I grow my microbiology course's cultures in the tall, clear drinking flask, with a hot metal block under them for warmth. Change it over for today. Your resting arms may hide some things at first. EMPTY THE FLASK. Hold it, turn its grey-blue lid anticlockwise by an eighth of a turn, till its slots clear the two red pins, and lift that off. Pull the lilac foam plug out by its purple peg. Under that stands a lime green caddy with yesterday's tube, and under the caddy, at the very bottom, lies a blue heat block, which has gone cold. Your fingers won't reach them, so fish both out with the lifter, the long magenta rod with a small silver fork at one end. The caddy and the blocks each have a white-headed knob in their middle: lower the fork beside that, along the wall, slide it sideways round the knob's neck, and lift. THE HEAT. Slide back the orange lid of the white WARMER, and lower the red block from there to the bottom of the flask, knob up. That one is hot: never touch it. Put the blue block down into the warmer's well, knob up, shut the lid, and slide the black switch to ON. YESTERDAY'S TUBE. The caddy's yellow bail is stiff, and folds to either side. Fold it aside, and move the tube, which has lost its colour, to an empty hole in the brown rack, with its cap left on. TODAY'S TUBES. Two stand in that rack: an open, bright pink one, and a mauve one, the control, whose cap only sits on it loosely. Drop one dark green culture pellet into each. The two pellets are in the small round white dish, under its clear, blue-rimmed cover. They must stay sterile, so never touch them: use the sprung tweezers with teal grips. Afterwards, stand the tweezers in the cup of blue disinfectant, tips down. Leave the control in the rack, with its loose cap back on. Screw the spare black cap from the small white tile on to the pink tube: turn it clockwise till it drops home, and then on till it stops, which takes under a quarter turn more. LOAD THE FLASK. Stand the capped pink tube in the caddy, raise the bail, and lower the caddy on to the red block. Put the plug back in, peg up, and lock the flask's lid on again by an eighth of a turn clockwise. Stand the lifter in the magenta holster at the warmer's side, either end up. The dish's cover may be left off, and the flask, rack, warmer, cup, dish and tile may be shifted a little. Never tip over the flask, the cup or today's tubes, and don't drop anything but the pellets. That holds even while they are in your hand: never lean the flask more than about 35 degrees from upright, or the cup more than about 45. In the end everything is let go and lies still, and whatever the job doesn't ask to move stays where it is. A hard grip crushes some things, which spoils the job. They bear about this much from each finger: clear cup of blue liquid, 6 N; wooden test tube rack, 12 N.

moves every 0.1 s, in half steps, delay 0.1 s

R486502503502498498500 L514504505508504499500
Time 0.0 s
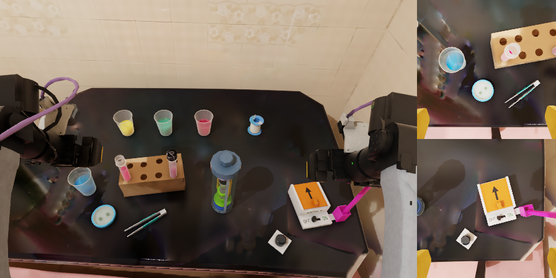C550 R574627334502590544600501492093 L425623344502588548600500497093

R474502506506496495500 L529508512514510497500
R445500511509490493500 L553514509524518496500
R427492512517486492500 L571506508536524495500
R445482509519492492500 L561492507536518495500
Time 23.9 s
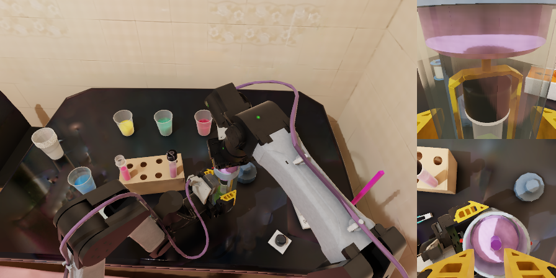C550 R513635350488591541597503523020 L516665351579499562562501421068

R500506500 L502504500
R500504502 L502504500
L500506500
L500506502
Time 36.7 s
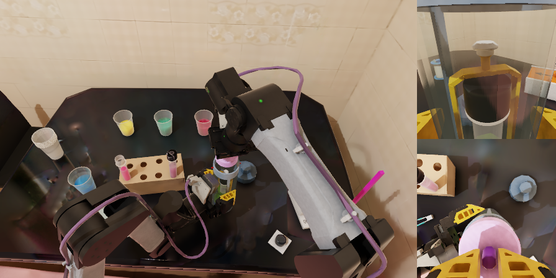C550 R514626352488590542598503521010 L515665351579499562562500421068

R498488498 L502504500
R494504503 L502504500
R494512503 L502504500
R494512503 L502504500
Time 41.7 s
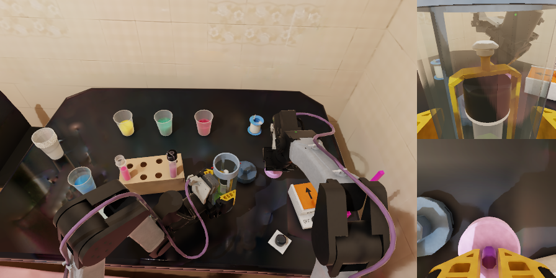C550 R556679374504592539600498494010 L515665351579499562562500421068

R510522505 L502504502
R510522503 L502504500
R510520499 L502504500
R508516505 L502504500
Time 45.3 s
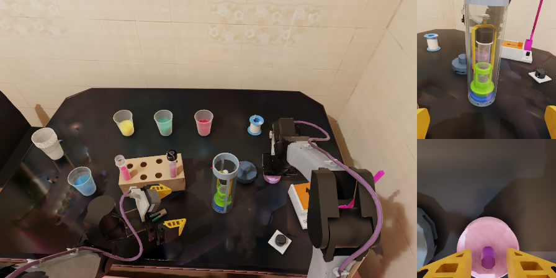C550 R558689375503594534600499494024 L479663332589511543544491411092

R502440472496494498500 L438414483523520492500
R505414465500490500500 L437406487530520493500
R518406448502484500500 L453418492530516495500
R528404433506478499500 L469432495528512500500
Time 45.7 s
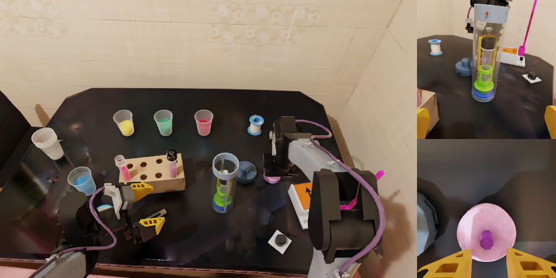C550 R558684372502595530600499498024 L467657331591506541541489409092

R530420431506478499500 L486444497528508502500
R535448419502480500500 L490446503528504504500
R539470412500482498500 L493446507529502506500
R541478412500486498500 L495446508531502505500
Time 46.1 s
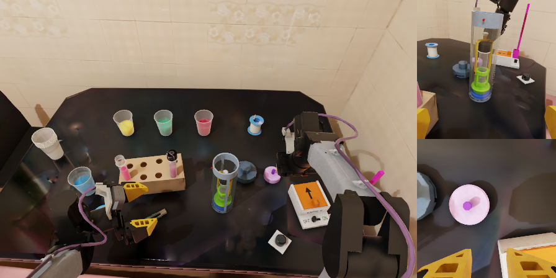C550 R566674363500594535600499505024 L467656330593504537537488408092

R545480414504488498500 L495446510529500506500
R543482422508488497500 L493448513531498505500
R538488426508488497500 L493448513531498505500
R524490448508490499500 L495454510526498504500
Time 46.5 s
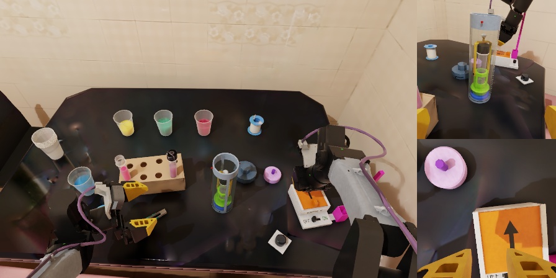C550 R576673351500594535600497507024 L466654330593504537537492408092

R515500465508488499500 L497466506520500504500
R510508473508488499500 L498480502512500501500
R510512475508488497500 L498490502
R508506481512490497500
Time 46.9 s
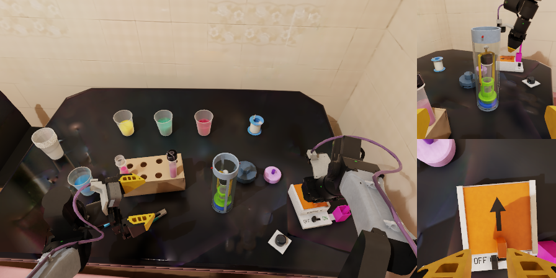C550 R579676345498594534599498511024 L466649331593501537537502407092

R507498489514492497500 L500506500
R505494492514492497500 L500510500
R503494494514494497500 L500512500494500499500
R506492497514494497500 L500512500494498499500
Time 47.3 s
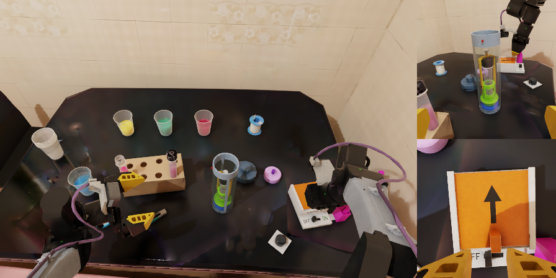C550 R581678344498593535599497513024 L466648331593501537537503407092

R508490501514494497500 L500510500494500501500
R508488503514496497500 L500508498
R504488502514496497500 L500508498
R496490500512496497500
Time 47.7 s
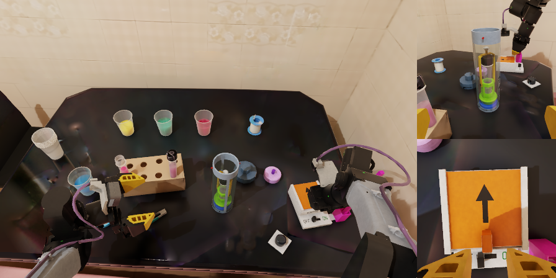C550 R583678344498593538599496514024 L466650331593502537537500407093

R494490499510496499500
R494486501510498499500
R494486501510498499500 L500496500
R496488500508498499500 L500496500
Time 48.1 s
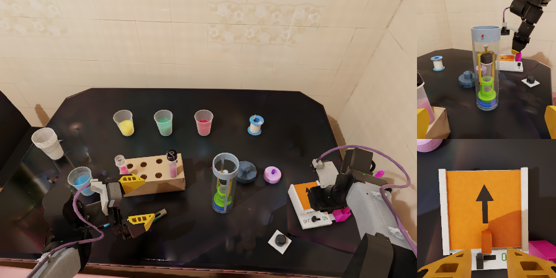C550 R583678344498592540599495515024 L466650331593502537537500407093

R498492500 L500496502
L500496502
L500496502
L500496502
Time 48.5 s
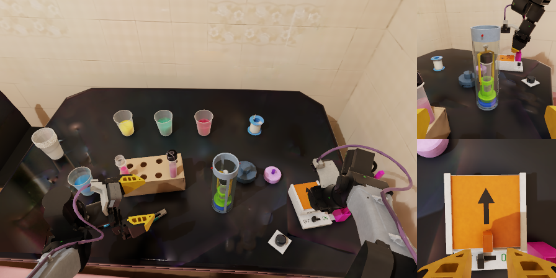C550 R583677344498591542599495516024 L466650331593502537537500407093

L500496502
L500496502
L500496502
L500496502
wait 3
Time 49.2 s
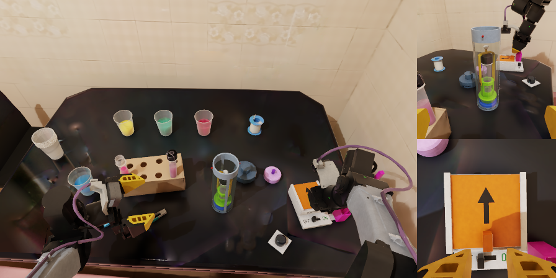C550 R583677344498591542599495516024 L466650331593502537537500407093

hold
R499506508498500500500
R498510518496498500500
R497526516490498503500
R497542514484498505500
R499542512484500505500
R499534510488498503500
R499516512494498503500
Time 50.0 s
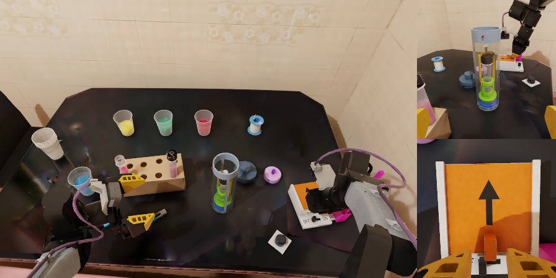C550 R582683343495594535599499516024 L466650331593502537537501407093

R499508514
R499504514
R499504516
R499504514
R499504516
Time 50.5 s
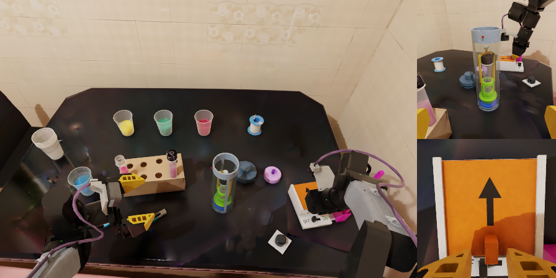C550 R582684343495594534599500516024 L466650331593502537537501407093

R499502512498500500476
R497500508500500500476
R496500504500500498491
R498500502500500498491
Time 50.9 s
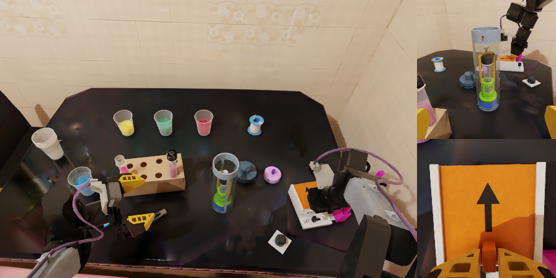C550 R583685345494594533599500516010 L466650331593502537537501407093

R498500502500500498491
R499504512500502498491
R500508520498504496491
R497508538
R496508551
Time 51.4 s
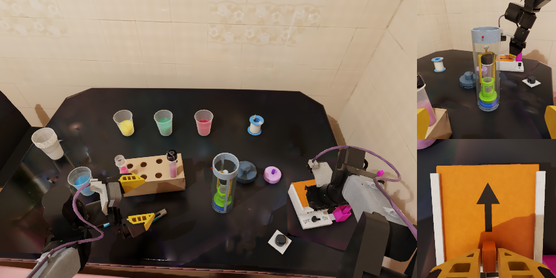C550 R582684348495594534599500516010 L466650331593502537537501407093

R493510553496504498491
R490510549494504501491
R488510551
R489510555496504500491
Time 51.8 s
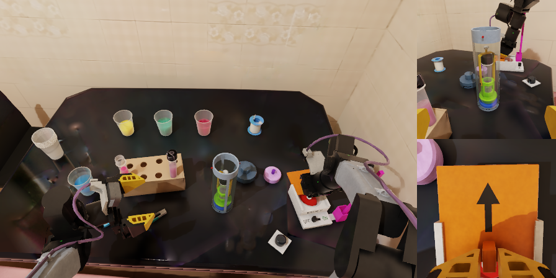C550 R580685359494594534599500517010 L466650331593502537537501407093

R490508547498502500491
R493508537500500500491
R496508524
R496508522
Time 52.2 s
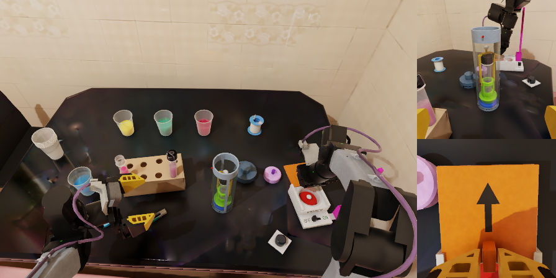C550 R579685364495595531599500517010 L466650331593502537537501407093

R496508520
R496508522
R500502518
R503496514506502499491
R503496514
R501496514
R501496514506502499519
R501496514506502499519
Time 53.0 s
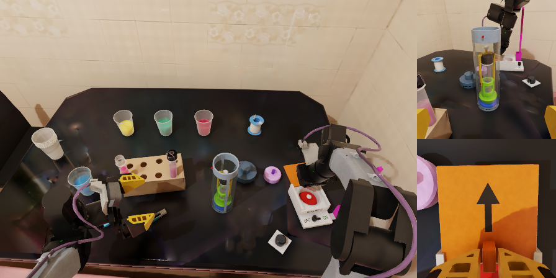C550 R579685364495595531599500517013 L466650331593502537537501407093

R501496514506502499516
R505498506
R504502502
R504502498
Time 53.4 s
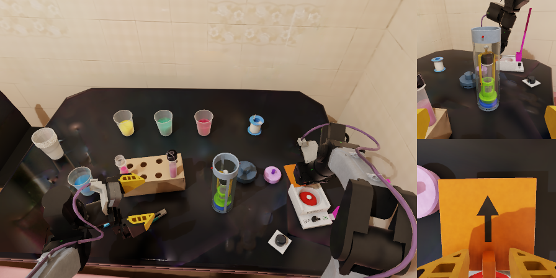C550 R579684366495594534599499517028 L466650331593502537537501407093

R505494490496502502500
R504486482
R504468476
R503456464494500503500
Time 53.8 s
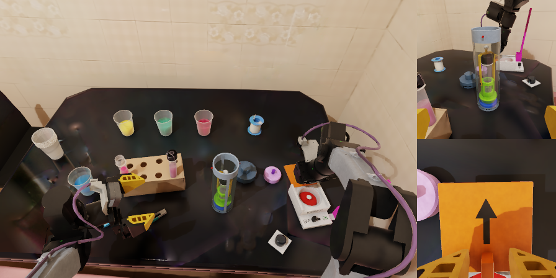C550 R579683366495594534599499517028 L466650331593502537537501407093

R503450464
R503446468500500500500
R504454474
R504466476
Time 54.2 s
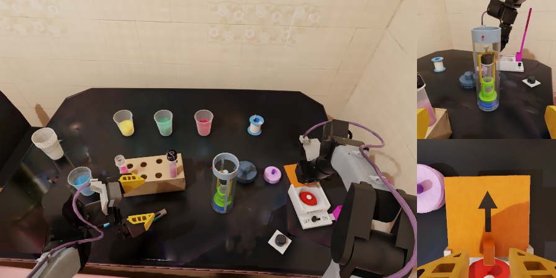C550 R579679364495594534599499516028 L466650331593502537537501407093

R504476478
R504478480
R504478482
R504478482
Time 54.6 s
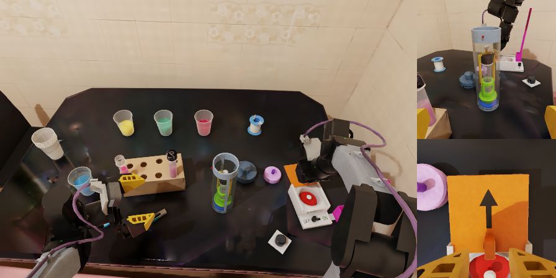C550 R579678363495594533599499516028 L466650331593502537537501407093

R505480486
R501486490
R499494494
hold
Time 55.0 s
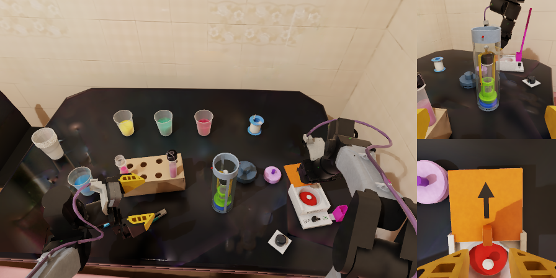C550 R580675362495594534599499516028 L466650331593502537537501407093

hold
hold
hold
R495502494505504506500
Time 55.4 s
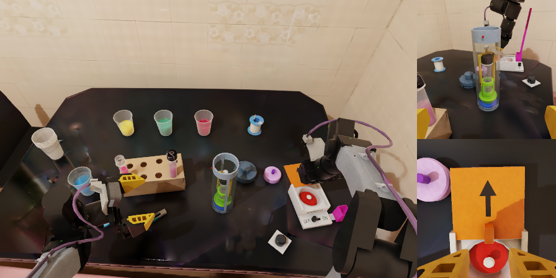C550 R580676361495594533599499516028 L466650331593502537537501407093

R491502487511508509500
R485484471521512514500
R483470461532516517500
R484452457540520519500
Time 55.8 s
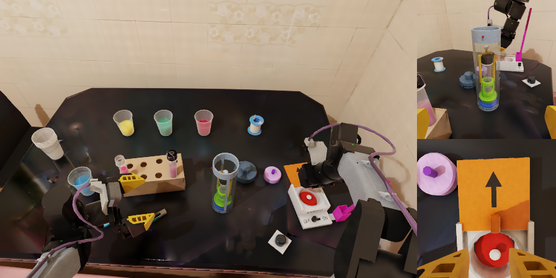C550 R578674356491592539599504514028 L466650331593502537537501407093

R488446457546522520500
R492448455546522522500
R496454452546524522500
R500456450546524522500
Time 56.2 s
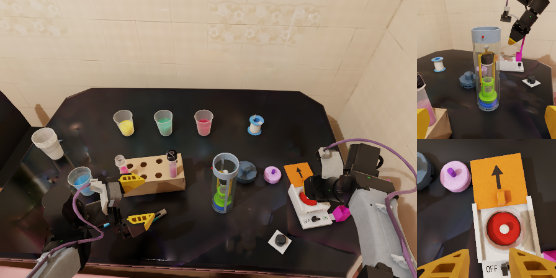C550 R577664345490580559599510504028 L466650331593502537537501407093

R502458450546524520500
R506458451546526518500
R510462453546526516500
R516466454543526514512
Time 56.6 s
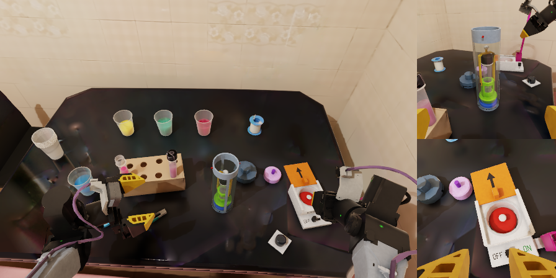C550 R578657333496564577598517492028 L466650331593502537537501407093

R520468456541528512512
R522468458541528510506
R524468458543528506500
R529468459542528502500
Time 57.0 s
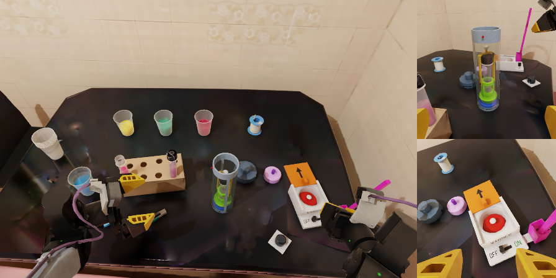C550 R583651323510546588595522478040 L466650331593502537537501407093

R533468461542526498500
R537464465541524492500
R539462464541524488500
R542456470542518478500
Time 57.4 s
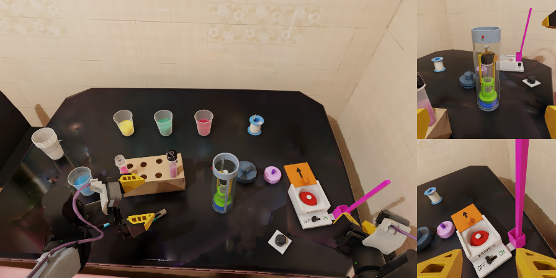C550 R589646314529527592590523464040 L466650331593502537537501407093

R544448472542514470500
R547444486539498462500
R546440496536486453500
R534440521528468451500
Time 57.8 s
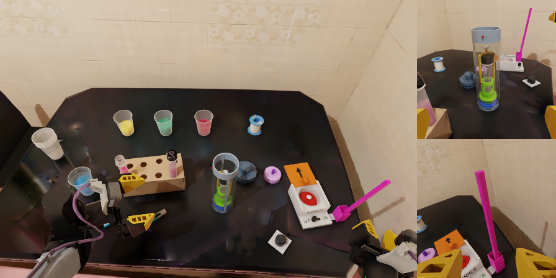C550 R598640309539506592590518460040 L466650331593502537537501407093

R523444536522458452500
R512448549518452454500
R502460550514454457500
R492468547511458461500
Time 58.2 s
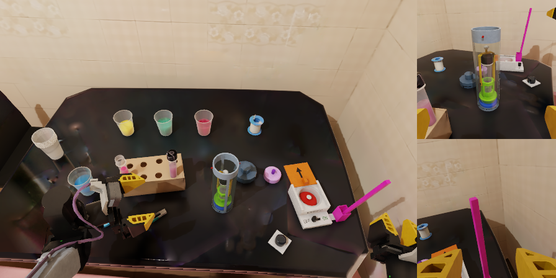C550 R605638315521495598597511479040 L466650331593502537537501407093

R487468537509466465500
R486462529509474467500
R490466525508480473500
R494482523507484483500
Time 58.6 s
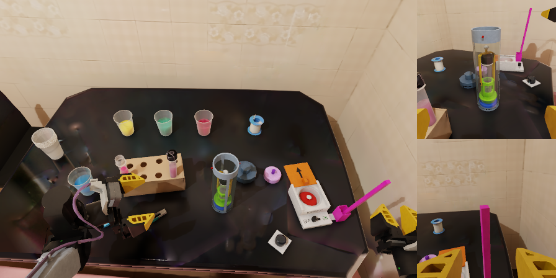C550 R605636320505492600600501495040 L466650331593502537537501407093

R496488520505486490500
R502494518504490496500
R506496518502492500500
R507498513
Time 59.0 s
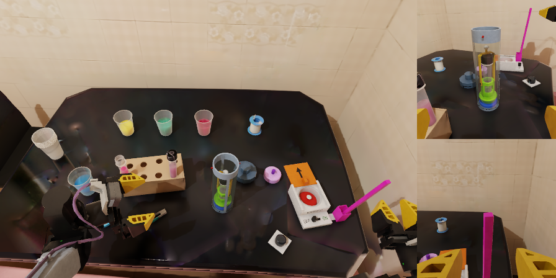C550 R605635322499491600600497500040 L466650331593502537537501407093

R505500512
R501502510
R501500508
R501500508
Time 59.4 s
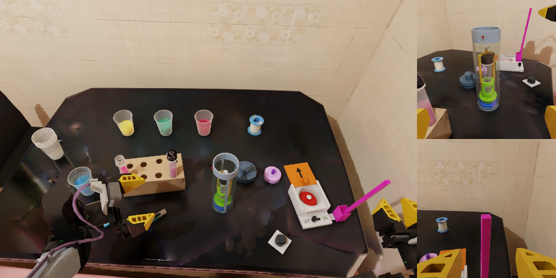C550 R605636322498492600600497501040 L466650331593502537537501407093

R501500508
R501500506
R502498504
R504498502
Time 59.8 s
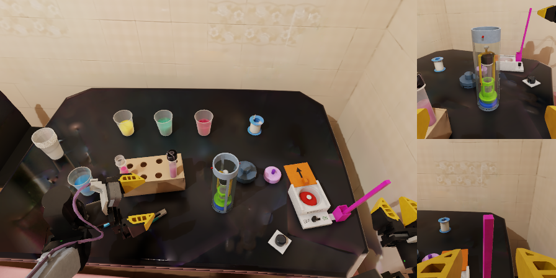C550 R605636323497491600600498503040 L466650331593502537537501407093

R506498501
R506500499
R504500500
hold
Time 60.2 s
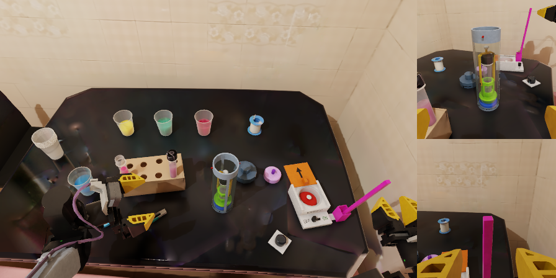C550 R605636323497491600600498503040 L466650331593502537537501407093

hold
hold
hold
hold
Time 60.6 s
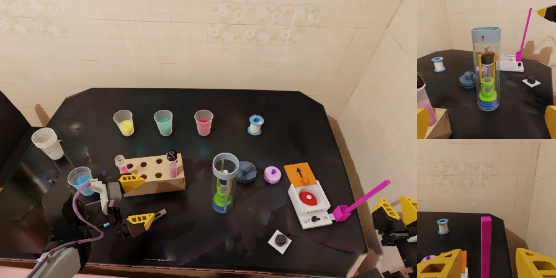C550 R606635324498490600600498502040 L466650331593502537537501407093

R499502508498494502500
R497504516498490502500
R495500531496482502500
R491496539496478502500
R490494543496474500500
R490500543496474500500
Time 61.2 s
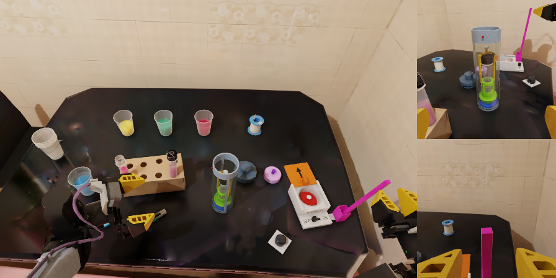C550 R605634330489490599599498511040 L466650331593502537537501407093

R491506533494478503500
R490506523494482503500
R489504511496486500500
R492508505496490502500
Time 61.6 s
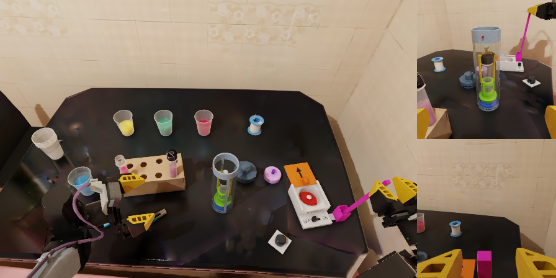C550 R605633334481491598598498519040 L466650331593502537537501407093

R492512501496492504500
R492508501496494502500
R490506499496494500500
R490506499498494500500
